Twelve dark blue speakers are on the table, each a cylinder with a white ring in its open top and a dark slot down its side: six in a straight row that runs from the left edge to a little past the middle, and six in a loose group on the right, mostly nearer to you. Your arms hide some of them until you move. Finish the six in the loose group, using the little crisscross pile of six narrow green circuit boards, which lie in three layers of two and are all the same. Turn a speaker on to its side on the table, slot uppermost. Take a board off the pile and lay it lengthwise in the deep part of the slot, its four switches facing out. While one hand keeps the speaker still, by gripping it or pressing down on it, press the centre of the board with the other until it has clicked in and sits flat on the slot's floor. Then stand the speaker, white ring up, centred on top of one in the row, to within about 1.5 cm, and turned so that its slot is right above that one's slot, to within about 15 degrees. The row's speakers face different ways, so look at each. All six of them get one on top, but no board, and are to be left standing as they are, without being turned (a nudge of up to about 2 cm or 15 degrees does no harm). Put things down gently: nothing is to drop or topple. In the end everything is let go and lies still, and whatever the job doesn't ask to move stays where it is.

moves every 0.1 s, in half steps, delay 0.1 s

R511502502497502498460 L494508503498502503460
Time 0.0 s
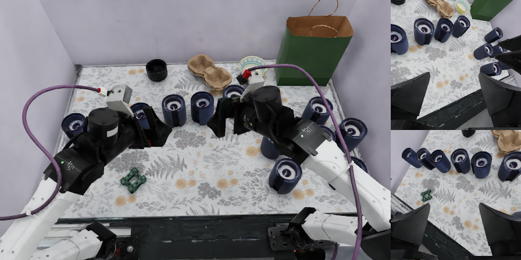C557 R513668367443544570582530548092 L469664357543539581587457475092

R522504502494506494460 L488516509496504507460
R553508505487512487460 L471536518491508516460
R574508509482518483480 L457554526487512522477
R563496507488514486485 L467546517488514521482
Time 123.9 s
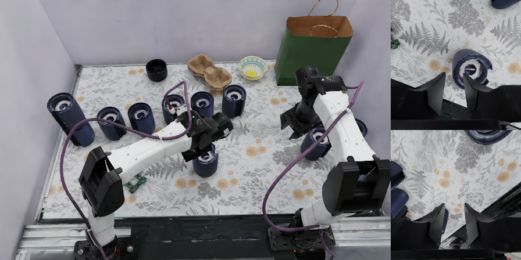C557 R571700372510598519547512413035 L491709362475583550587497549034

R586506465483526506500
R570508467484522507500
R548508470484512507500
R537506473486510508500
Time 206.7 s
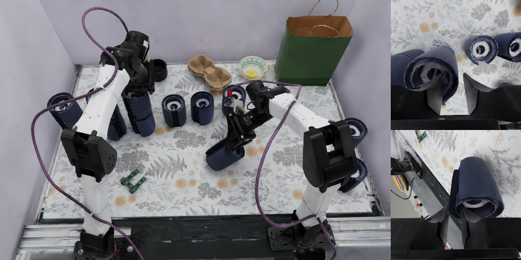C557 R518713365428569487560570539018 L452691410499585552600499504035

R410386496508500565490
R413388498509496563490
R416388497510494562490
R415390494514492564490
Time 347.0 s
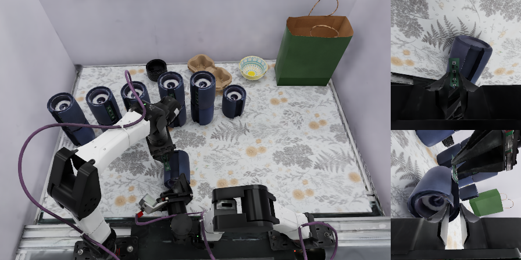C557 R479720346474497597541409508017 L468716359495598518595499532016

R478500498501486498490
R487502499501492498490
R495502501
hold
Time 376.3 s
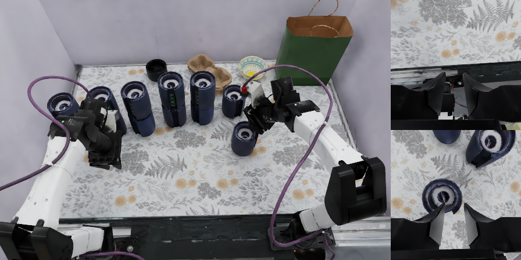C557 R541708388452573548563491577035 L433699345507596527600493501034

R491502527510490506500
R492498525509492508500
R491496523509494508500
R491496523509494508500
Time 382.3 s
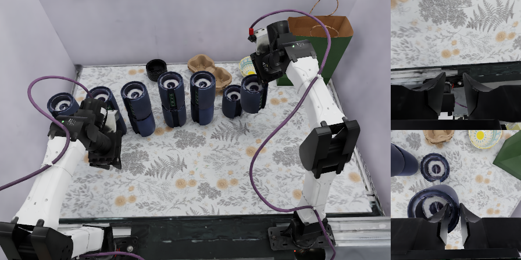C557 R549685419484580557592490539018 L433699345507596527600493501034

R463394548534520518490
R466400538533518519490
R471402529533518519490
R472400532534516520490
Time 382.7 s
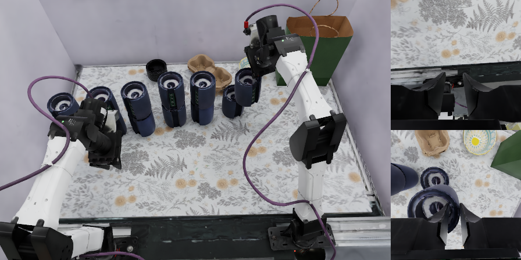C557 R546685424489580559594490532018 L433699345507596527600493501034

R470398536537514520490
R468396535537512520490
R472390532539510521490
R474390529539508521490
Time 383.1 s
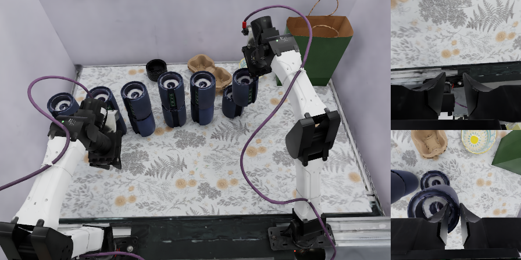C557 R544688426492581559596491525018 L433699345507596527600493501034

R478394526539508521490
R478398526540506519490
R478400526540506519490
R476400525540504519490
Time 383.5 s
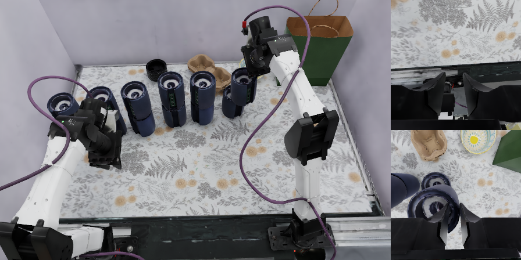C557 R544689427493580559597492523018 L433699345507596527600493501034

R476396521538502518490
R476396521538502518490
R476396521537502520490
R476396521537502520490
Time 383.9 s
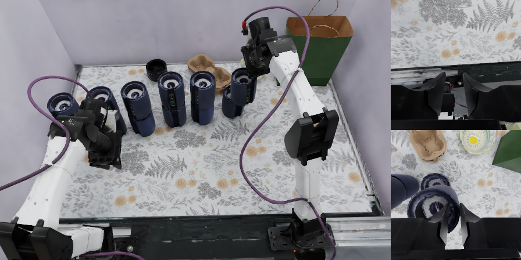C557 R544689427493580559597492522018 L433699345507596527600493501034

R476396521538500518490
R483396518538500515490
R490402513532500512490
R497412510529500510490
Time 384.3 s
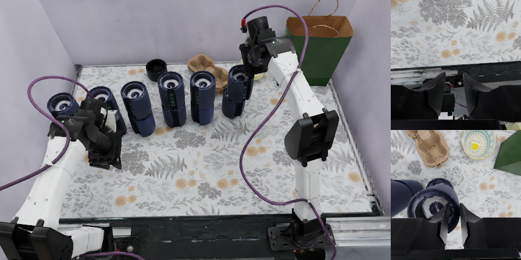C557 R541686428491576564598494520018 L433699345507596527600493501034

R498436511521498508490
R500464512513498505490
R500492512
R498510511
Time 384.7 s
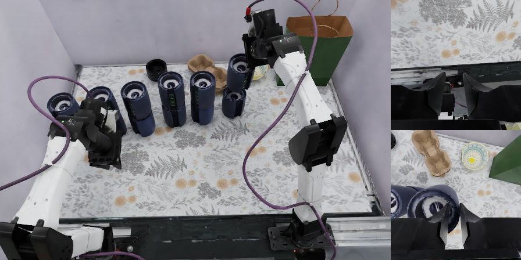C557 R541675428488568572598496520018 L433699345507596527600493501034

R498512508
R499512506
R500512507
R500510507
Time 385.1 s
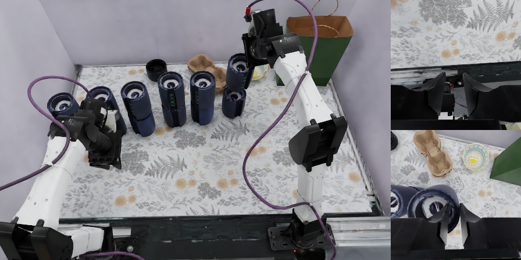C557 R540675429487568572598496521018 L433699345507596527600493501034

R500510507
R500510507
R500510507
R500508507
R501504505
R501496503
R502492501
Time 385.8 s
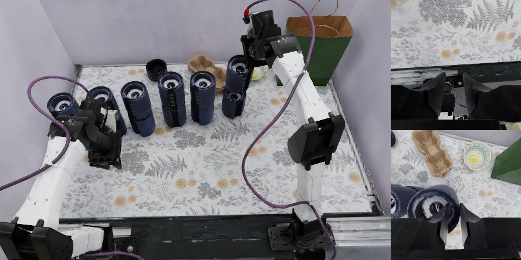C557 R540677429488569571598496521018 L433699345507596527600493501034

R503490499
R501494498
R502496497
R500498496
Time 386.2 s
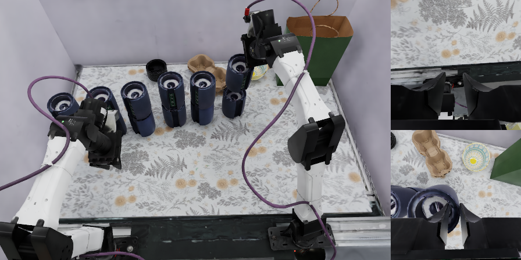C557 R540677430488568572598496521018 L433699345507596527600493501034

R500498496
R500498496
R500498496
R500506500498500499490
R499516502497500498490
R498528503492500498490
R498540508490500497490
R496552511489500496490
R495562513485500494490
R496562511487500495490
R497556510487500495490
R497544505489500496490
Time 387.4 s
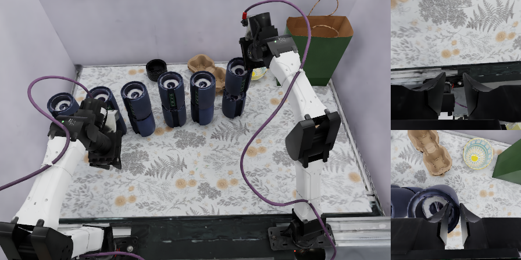C557 R540682431488571569598495521018 L433699345507596527600493501034

R497540505490500497490
R497540505490500497490
R497540505490500497490
R498534503492500498490
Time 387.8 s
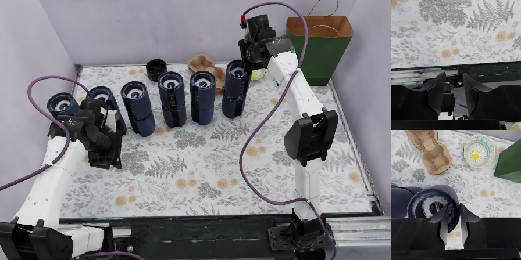C557 R540685432489573567598495521018 L433699345507596527600493501034

R499528502492500498490
R497524501493500496490
R497524501493500496490
R497524501493500496518
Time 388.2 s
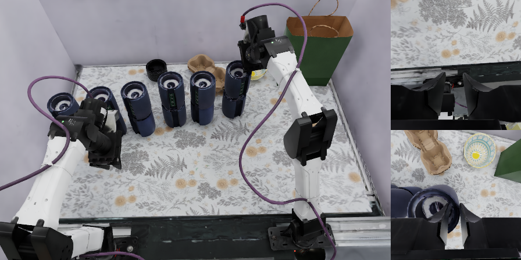C557 R539686432489573567598495521018 L433699345507596527600493501034

R498524499494500499518
R501522498495500497516
R506552478481502493500
R510572464471502490500
